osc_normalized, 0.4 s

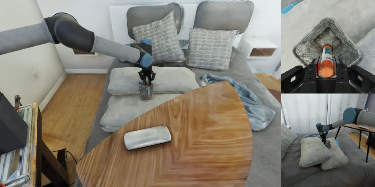R 829 121 -233, -10 -31 -95, -57 80 -20, 27. Camera 409 -670 455, 32 68 -66, 91 -42 0

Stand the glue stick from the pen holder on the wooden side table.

[0.017, 0.009, -0.011, 0.000, 0.000, 0.000, 1.00]
